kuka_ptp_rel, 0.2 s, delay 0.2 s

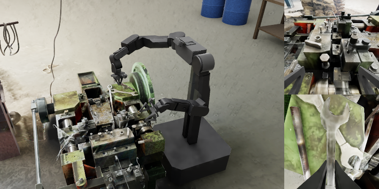R joints -79 36 89 -66 -18 79 15, 495 -225 59, -5 16 -99, 89 45 2, 13. L joints -1 -5 3 113 6 0 -42, 445 249 75, 94 3 -34, 4 -100 2, 100. Camera 871 1506 1155, -26 -78 -56, -95 32 0

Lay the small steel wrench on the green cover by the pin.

R: PTP_REL {A1 -1.66, A2 0.34, A3 5.36, A4 -0.18, A5 6.90, A6 -2.71, A7 -9.48}
R: GRIP(0.0)
